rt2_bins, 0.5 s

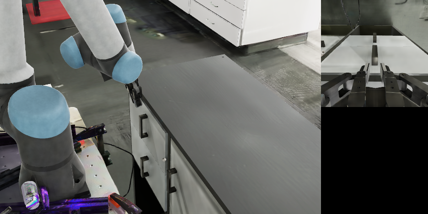R 303 237 366, 23 -1 -97, 2 100 0, 20. Camera -57 -726 1023, 35 76 -56, 91 -42 0

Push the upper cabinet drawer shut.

0 121 129 174 128 151 128 1
